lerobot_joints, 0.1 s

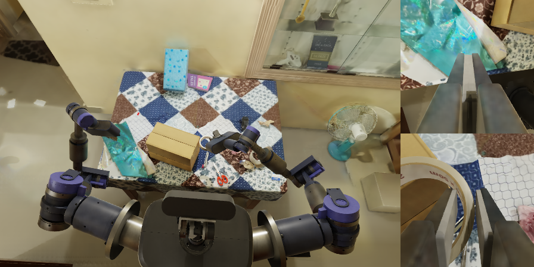R joints 141 -74 -129 -104 31 93 29, 479 -45 249, 52 37 -77, 58 -81 1, 13. L joints 56 72 -95 -116 -41 137 -31, 422 452 278, 11 -22 -97, -10 -97 21, 0. Camera -133 -1 1391, 49 2 -87, 7 -100 2
{"right_j1.pos": 141.3, "right_j2.pos": -73.9, "right_j3.pos": -129.3, "right_j4.pos": -104.1, "right_j5.pos": 31.2, "right_j6.pos": 93.4, "right_j7.pos": 29.3, "right_grip.pos": 15, "left_j1.pos": 55.6, "left_j2.pos": 72.4, "left_j3.pos": -94.6, "left_j4.pos": -116.1, "left_j5.pos": -40.7, "left_j6.pos": 137.2, "left_j7.pos": -31.3, "left_grip.pos": 0}

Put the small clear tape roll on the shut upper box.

{"right_j1.pos": 145.1, "right_j2.pos": -79.8, "right_j3.pos": -131.3, "right_j4.pos": -95.9, "right_j5.pos": 31.4, "right_j6.pos": 90.1, "right_j7.pos": 26.5, "right_grip.pos": 0, "left_j1.pos": 55.6, "left_j2.pos": 72.4, "left_j3.pos": -94.6, "left_j4.pos": -116.1, "left_j5.pos": -40.7, "left_j6.pos": 137.2, "left_j7.pos": -31.3, "left_grip.pos": 0}
